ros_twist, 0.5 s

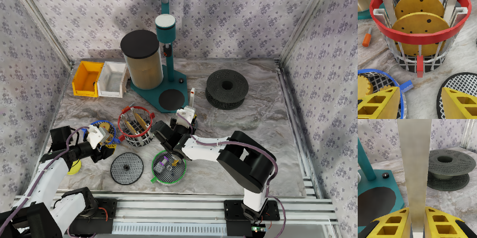R 350 -75 127, 90 -36 -23, -38 -93 -4, 12. L 239 245 90, 54 -60 -59, -75 -66 0, 43. Camera -84 -49 877, 48 2 -88, 1 -100 -2

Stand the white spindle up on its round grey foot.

right_twist: {linear: {x: 0.000, y: 0.000, z: -0.003}, angular: {x: -0.02, y: 0.02, z: 0.00}}
right_gripper: {position: 0.000}
left_twist: {linear: {x: 0.000, y: 0.000, z: 0.000}, angular: {x: 0.00, y: 0.00, z: 0.00}}
left_gripper: {position: 0.044}
